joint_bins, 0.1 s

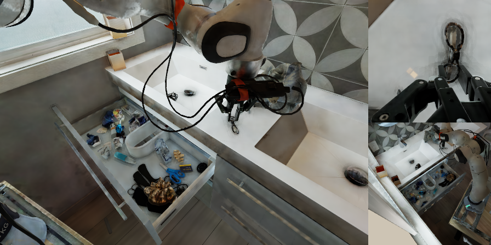R joints -16 38 -23 -87 17 121 -74, 580 -397 20, 0 0 -100, -51 86 0, 20. Camera 106 -475 434, 63 36 -69, 46 -89 -5

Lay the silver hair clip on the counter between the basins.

128 128 128 128 128 128 128 41
